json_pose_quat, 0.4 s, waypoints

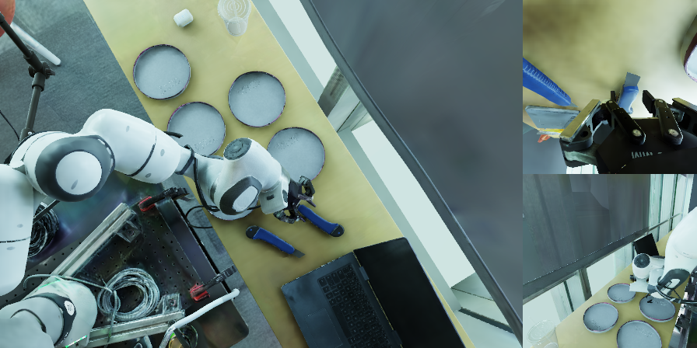R 639 -79 17, 27 -60 -75, 91 42 0, 50. Camera 500 -61 1185, 7 12 -99, 87 -49 0
{"arm": {"position": [0.639, -0.079, 0.017], "rotation": [0.297, 0.504, 0.788, -0.192], "gripper": 0.050}}

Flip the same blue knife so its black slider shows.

{"arm": {"position": [0.639, -0.078, 0.018], "rotation": [0.296, 0.505, 0.788, -0.190]}}
